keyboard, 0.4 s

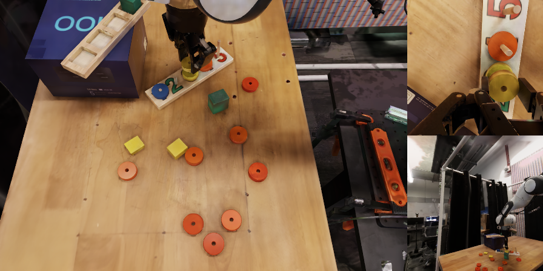R -27 499 429, 1 100 0, 63 0 -77, 35. Camera 552, 0 89 45, 100 0 0

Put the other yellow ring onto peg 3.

> f9 x34
